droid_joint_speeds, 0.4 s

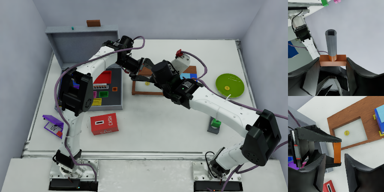R joints 47 84 69 -23 36 61, 339 -50 247, 85 7 -51, -24 -83 -50, 34. L joints -24 127 110 -57 60 -85, 357 -36 218, -23 -84 -49, 84 -43 34, 46. Camera -166 6 976, 49 0 -87, 1 -100 0

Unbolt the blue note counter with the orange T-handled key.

[-0.04, 0.06, 0.00, 0.08, -0.03, -0.03, 0.62, 0.00, 0.00, -0.01, 0.01, 0.01, -0.01, 0.62]
